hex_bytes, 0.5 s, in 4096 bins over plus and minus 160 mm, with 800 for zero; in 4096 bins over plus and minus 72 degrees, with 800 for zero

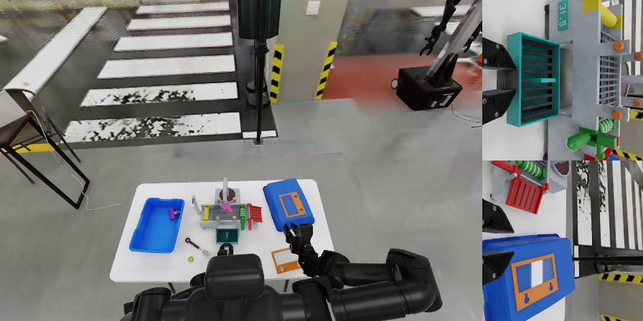R 209 1068 464, -14 54 83, 99 6 12, 22. L -101 1255 437, 0 52 86, 100 -1 0, 24. Camera 1304, -2 77 64, 100 2 0

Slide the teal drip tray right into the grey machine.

800800800800800800CA78427FD8867FB7F27F7FFF
